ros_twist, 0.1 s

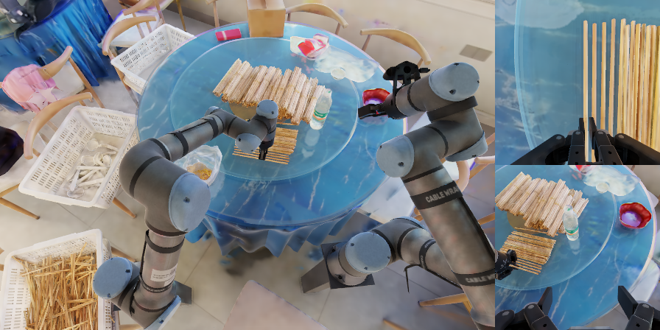R 370 -450 417, 47 2 -88, -2 -100 -3, 88. L 472 -127 60, 0 1 -100, 95 -30 -1, 10. Camera -139 -17 1063, 50 -3 -87, -9 -100 -2

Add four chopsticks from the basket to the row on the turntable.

right_twist: {linear: {x: 0.000, y: 0.000, z: 0.000}, angular: {x: 0.00, y: 0.00, z: 0.00}}
right_gripper: {position: 0.088}
left_twist: {linear: {x: -0.028, y: 0.011, z: 0.195}, angular: {x: 0.00, y: 0.00, z: 0.00}}
left_gripper: {position: 0.020}
